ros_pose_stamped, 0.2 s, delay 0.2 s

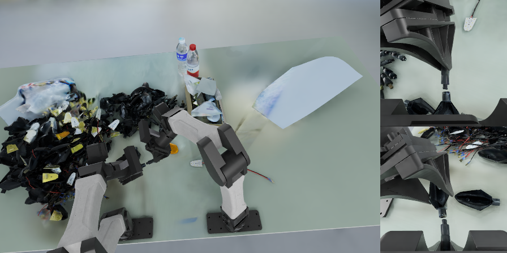R 243 81 73, -31 67 -67, 95 21 -23, 14. L 212 170 67, 42 -56 -71, -90 -33 -28, 46. Camera -97 -44 844, 53 -2 -85, -6 -100 -2
right_pose: {position: {x: 0.2433, y: 0.0815, z: 0.0730}, orientation: {x: -0.606, y: -0.684, z: -0.161, w: 0.372}}
right_gripper: {position: 0.0138}
left_pose: {position: {x: 0.2119, y: 0.1697, z: 0.0674}, orientation: {x: 0.730, y: -0.569, z: 0.366, w: 0.097}}
left_gripper: {position: 0.0460}

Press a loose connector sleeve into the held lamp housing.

right_pose: {position: {x: 0.2363, y: 0.0971, z: 0.0759}, orientation: {x: -0.587, y: -0.690, z: -0.165, w: 0.389}}
right_gripper: {position: 0.0000}
left_pose: {position: {x: 0.2140, y: 0.1618, z: 0.0721}, orientation: {x: 0.717, y: -0.571, z: 0.383, w: 0.114}}
left_gripper: {position: 0.0321}
